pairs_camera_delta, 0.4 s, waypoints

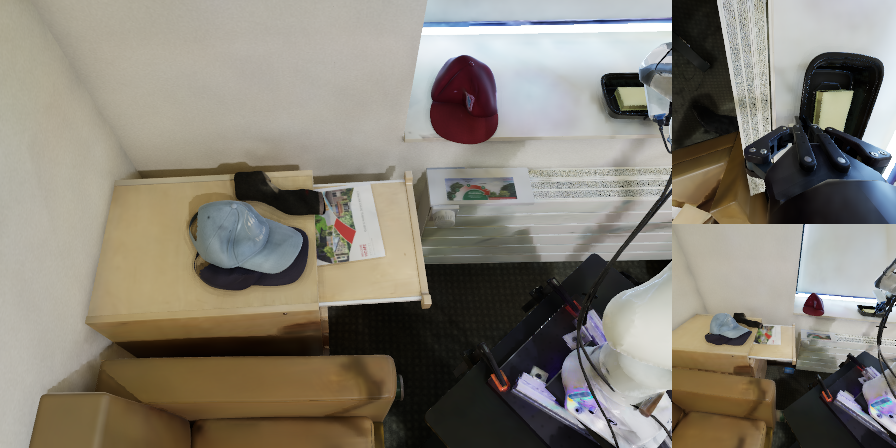R 842 -293 1406, 0 23 97, 2 -97 23, 12. Camera 1196, 0 -46 -89

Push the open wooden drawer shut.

position x=+1 y=+1 z=+3 rotation rx=+0.1 ry=+0.4 rz=+1.0 grip=+25
